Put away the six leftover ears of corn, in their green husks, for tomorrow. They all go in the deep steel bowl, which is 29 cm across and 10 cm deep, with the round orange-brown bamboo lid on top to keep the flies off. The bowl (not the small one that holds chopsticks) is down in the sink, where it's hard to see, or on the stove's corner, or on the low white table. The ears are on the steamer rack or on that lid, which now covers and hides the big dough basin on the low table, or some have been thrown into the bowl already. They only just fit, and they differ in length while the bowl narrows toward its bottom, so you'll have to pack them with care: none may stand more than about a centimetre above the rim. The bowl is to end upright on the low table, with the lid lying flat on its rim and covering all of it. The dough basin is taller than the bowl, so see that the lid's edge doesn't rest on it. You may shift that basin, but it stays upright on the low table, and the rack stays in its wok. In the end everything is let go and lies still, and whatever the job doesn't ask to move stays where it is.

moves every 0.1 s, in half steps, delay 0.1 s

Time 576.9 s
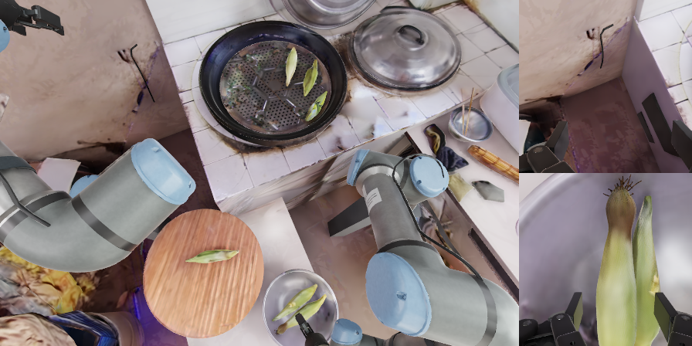C569 R542780207480591537450458576065 L364621391496587550600502505088

hold
R502510508
R504518513
R503522516
R502520514
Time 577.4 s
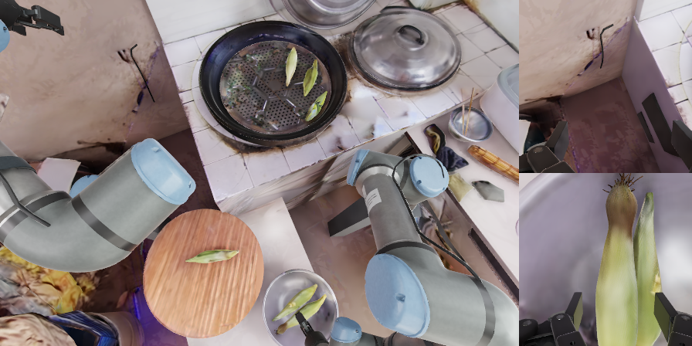C569 R542782208480591537450458576065 L364621391496587550600502505088

R499516509
R499514509
R498512507
R497512505
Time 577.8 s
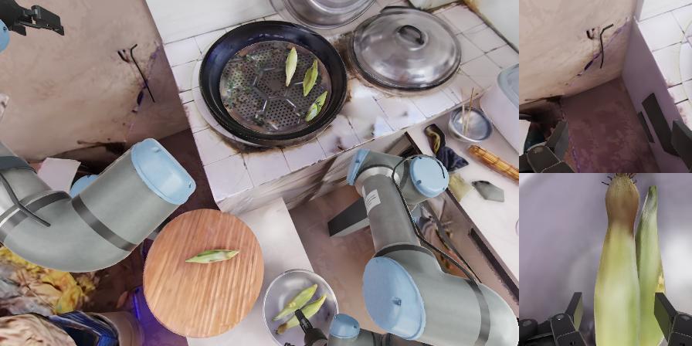C569 R542785210480591537450458576065 L364621391496587550600502505088

R498512507
R496512508
R497510505
R496512508
